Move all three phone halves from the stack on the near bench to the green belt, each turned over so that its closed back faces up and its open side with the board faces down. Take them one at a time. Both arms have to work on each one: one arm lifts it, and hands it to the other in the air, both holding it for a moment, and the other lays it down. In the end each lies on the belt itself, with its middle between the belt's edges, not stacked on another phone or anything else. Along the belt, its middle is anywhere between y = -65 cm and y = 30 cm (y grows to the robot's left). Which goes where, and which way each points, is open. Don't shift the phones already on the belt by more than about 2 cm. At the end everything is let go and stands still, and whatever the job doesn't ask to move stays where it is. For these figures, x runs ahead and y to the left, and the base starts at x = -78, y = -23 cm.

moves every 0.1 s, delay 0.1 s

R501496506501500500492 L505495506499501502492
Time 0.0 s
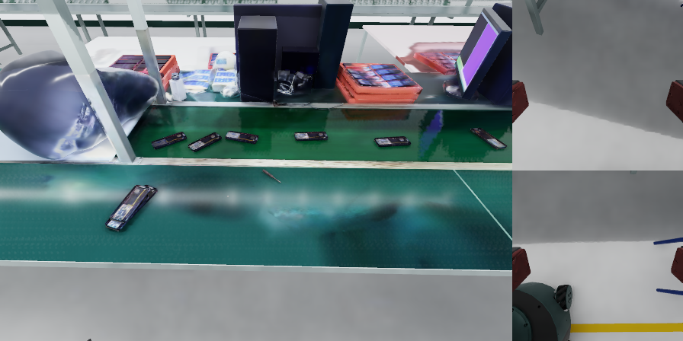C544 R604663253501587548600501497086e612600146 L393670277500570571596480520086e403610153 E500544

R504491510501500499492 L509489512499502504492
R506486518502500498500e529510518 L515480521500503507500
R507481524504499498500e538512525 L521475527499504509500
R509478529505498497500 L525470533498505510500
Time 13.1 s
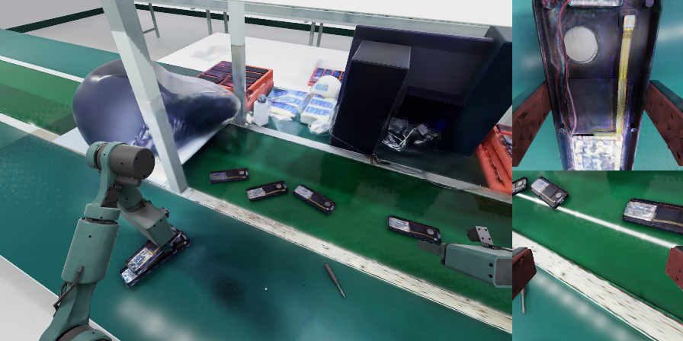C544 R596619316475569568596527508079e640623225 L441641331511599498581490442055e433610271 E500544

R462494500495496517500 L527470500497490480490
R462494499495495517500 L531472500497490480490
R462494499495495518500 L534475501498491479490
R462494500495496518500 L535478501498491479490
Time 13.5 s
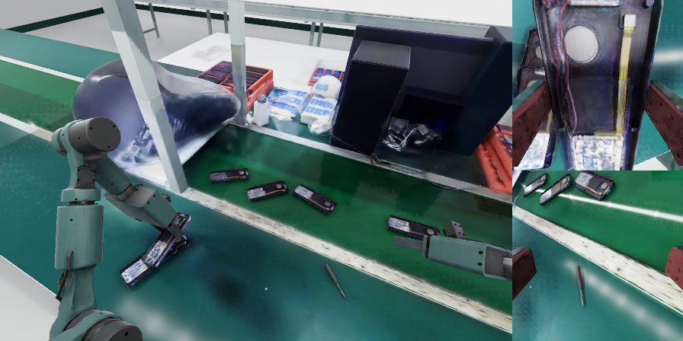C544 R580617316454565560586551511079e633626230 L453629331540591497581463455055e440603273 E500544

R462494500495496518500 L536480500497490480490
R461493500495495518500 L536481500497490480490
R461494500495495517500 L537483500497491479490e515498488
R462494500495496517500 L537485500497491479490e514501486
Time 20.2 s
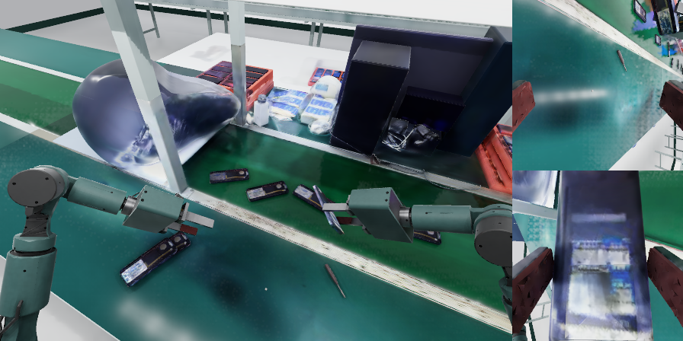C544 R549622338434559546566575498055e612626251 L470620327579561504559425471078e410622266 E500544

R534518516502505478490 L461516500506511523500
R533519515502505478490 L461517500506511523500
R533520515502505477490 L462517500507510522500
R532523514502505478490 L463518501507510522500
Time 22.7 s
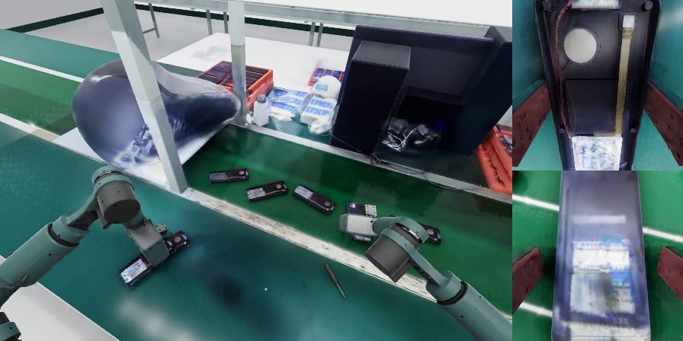C544 R578654350510582556599500483068e609624255 L435653327500600500572500431055e391612278 E500544

L500500500500500500460
R500494500 L501493500
R499488500 L501486500
R497479498500498506500 L506478501499497494490
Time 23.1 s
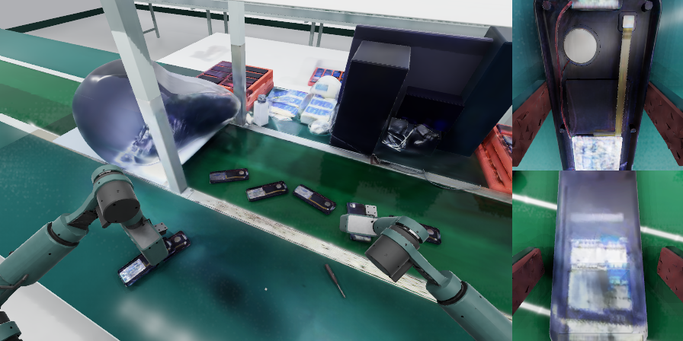C544 R578653350510582556599500483068e609624255 L435651327499600500573500431055e392612278 E500544

R495473496500497511500 L511472501498494488490
R491470493499497516500e496503498 L518469501496492483490
R488468491498496519500e493504498 L524468501495491480490
R483469488499495521510 L530470501496490479490
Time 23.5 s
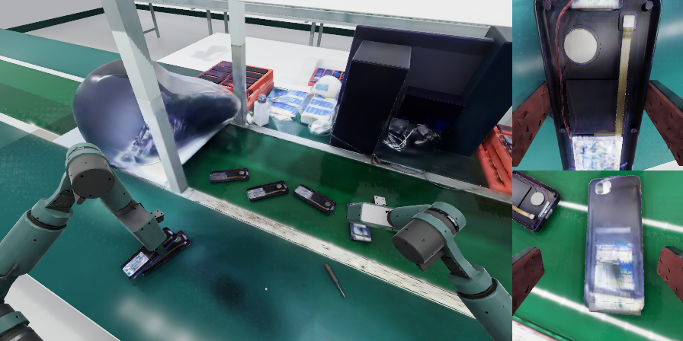C544 R575641348492583555598518487068e609624255 L441639327519598496577482439055e394611280 E500544

R482471486499495521510 L533472502496489479490
R480473484498496520500 L535476502495490479490
R478475483498496520500 L536478502495490480490
R476477481499495521500 L537480502495490480490
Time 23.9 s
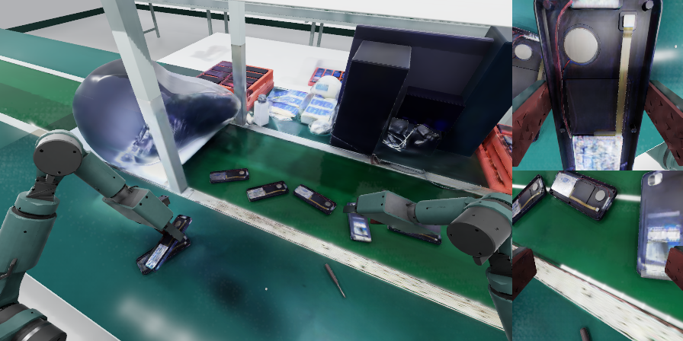C544 R567629342463577552588547493078e607625254 L455628328548587495576455454055e401612278 E500544

R476479481499495521500 L538481502496490479490
R474481481498496520500 L539483502496490479490
R473482480498496520500 L539485502495490479490
R472483480499495521500 L539486502495489479490
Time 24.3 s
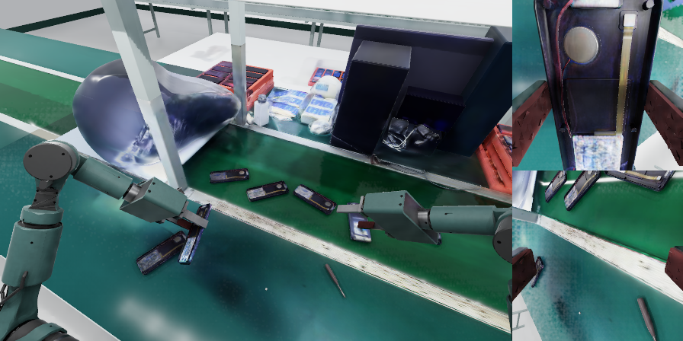C544 R556620334438563548570571498078e603628249 L471620329573568499565430469055e411616273 E500544

R472484480499495521500 L539487502495489480490
R471486480498496520500 L540488502495490480490
R470487481498496520500 L540489503495490479490
R469488482498495521500 L540490503495490479490
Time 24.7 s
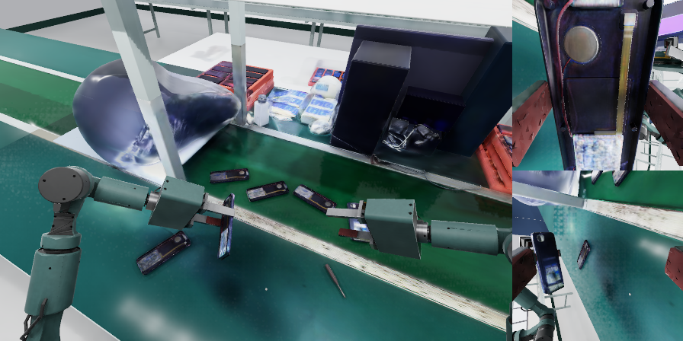C544 R543614326419541542546589500078e595632241 L488614330590543508544412483055e423621262 E500544

R468490483498495521500 L539491503495490479490
R469492487498496520500 L536492503495489479490
R471493491498496520500 L533494503494489479490
R478496496498496518500 L525496502495491482490
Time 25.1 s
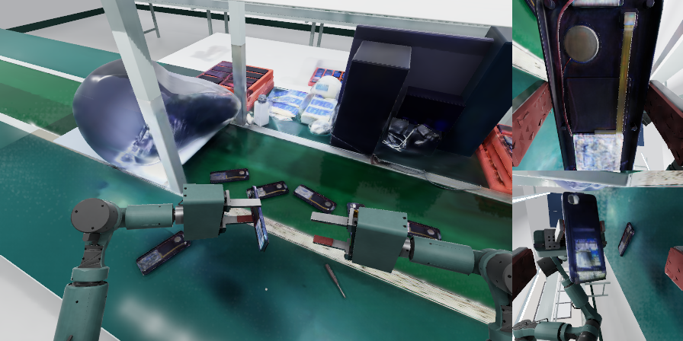C544 R530610320408515535517599502078e585634232 L504610332597515521516401495055e437624248 E500544

R484498500498497515500 L518497502496493485490
R492498501499499508500 L510499501498496492490
R498499500 L503500500
hold
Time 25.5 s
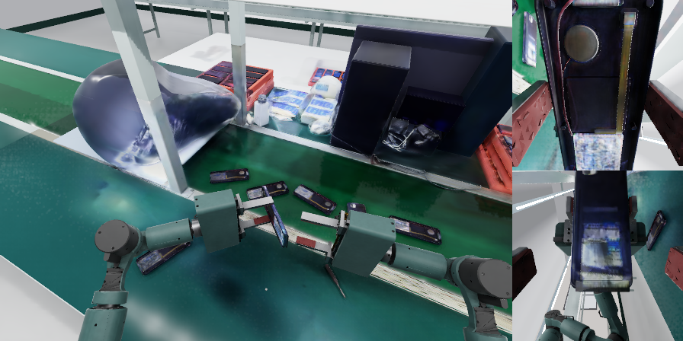C544 R524609319405500532500600500078e579634229 L510609332596500529500400501055e444623239 E500544

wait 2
R491500503
R482501505
R476501507
R474501508500499499500
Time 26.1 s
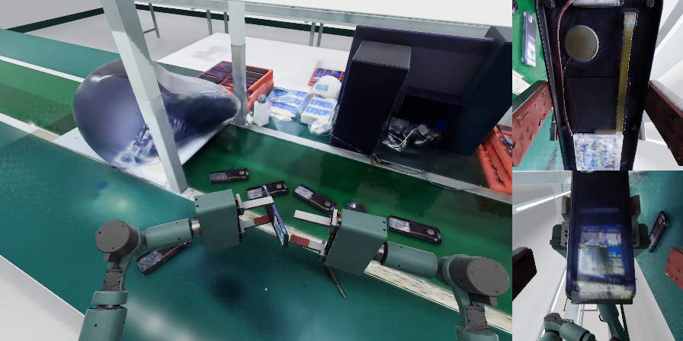C544 R519609321405500532500600500078e578633230 L510609332596500529500400501055e444623239 E500544

R481500505e499498506
R489500503e503500503
R496501502500500500460
R499500501500500500460
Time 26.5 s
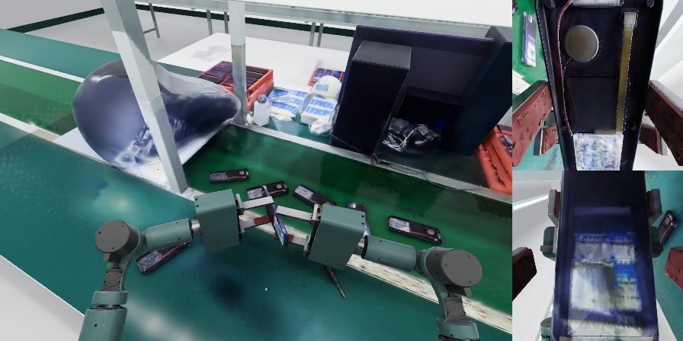C544 R512609323405500531500600500071e576632231 L510609332596500529500400501055e444623239 E500544

R500500500500500500460
R500500500500500500460
R500500500500500500460
R500500500500500500460
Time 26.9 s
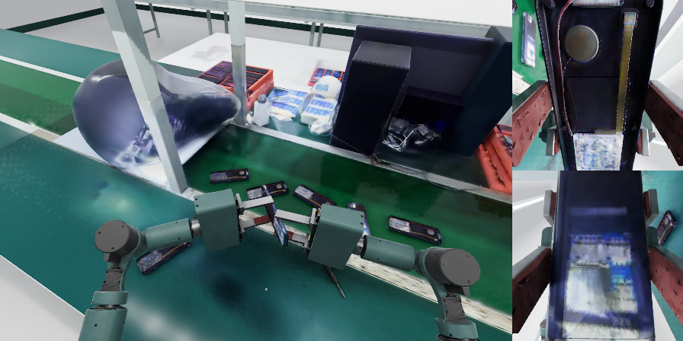C544 R512609323405500531500600500055e576632232 L510609332596500529500400501055e444623239 E500544

hold
hold
L500500500500500500524
L500501500500500500524
L500500500500500500518
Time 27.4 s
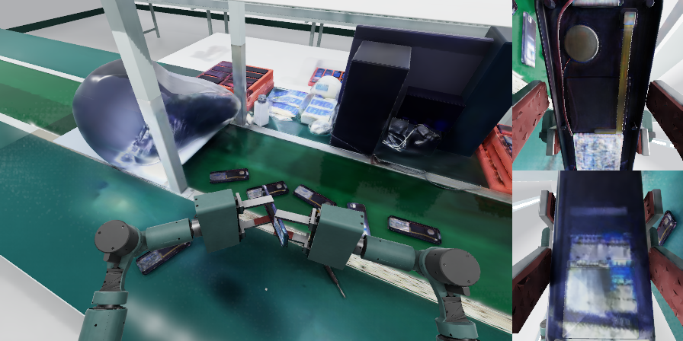C544 R512609323405500531500600500055e576632232 L510609332596500529500400501068e444623239 E500544

hold
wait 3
R510501502 L495501499
R520501505 L490501497
R534503508499503495490 L483502496501503505500
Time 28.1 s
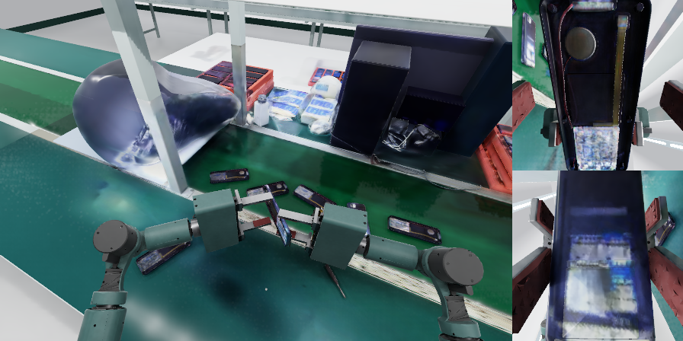C544 R515609324405500531500600500055e578633232 L509609332596500529500400500078e443623240 E500544

R544505510498505490490 L478505496503506511500
R553507511498507485490 L473506498505508515500
R558509511497509481490 L470508498506509518500
R560510511497509481490 L469508499507509519500
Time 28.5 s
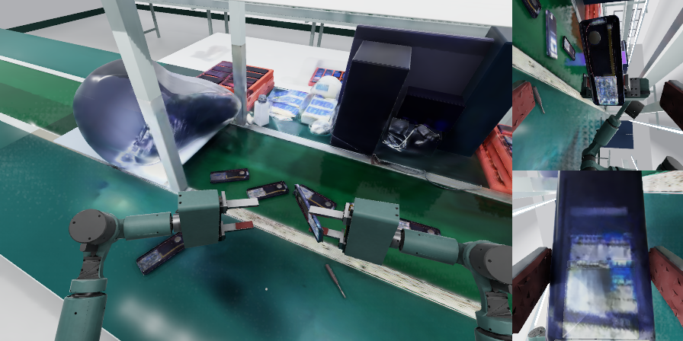C544 R534612327409517538517598495055e589633236 L499611330597515520516401495078e435625247 E500544

R560510512497509481490 L470509500506509518500
R559510511497509481490 L471510500506509518500
R561510511497509481490e541491513 L470511501506509519500
R561510511497509481490e540490512 L470512502506509518500
